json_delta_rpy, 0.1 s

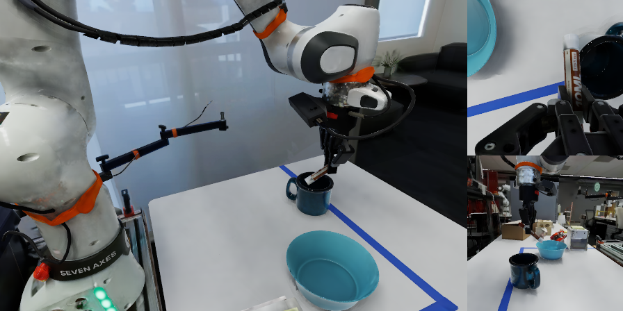R 543 13 178, 0 6 -100, 30 95 5, 17. Camera 119 -426 515, 32 83 -46, 92 -39 -6

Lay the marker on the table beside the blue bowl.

{"arm": {"position": {"x": -1.9, "y": -4.6, "z": -12.2}, "rotation": {"roll": 1.3, "pitch": 2.9, "yaw": -2.4}, "grip": 0.00}}
